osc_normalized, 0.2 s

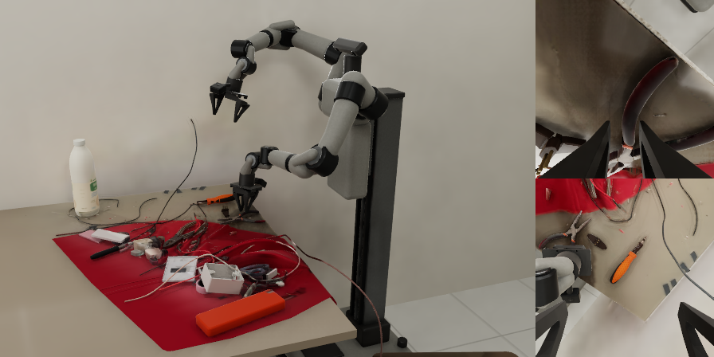R 401 -151 360, 31 3 -95, 60 -78 17, 89. L 362 -74 24, 15 12 -98, -60 80 1, 22. Camera 919 1698 820, -32 -88 -34, -94 34 0

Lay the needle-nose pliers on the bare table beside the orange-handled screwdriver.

[0.000, 0.000, 0.000, 0.000, 0.000, 0.000, -0.98, 0.025, 0.012, 0.071, -0.028, 0.028, -0.151, 0.18]
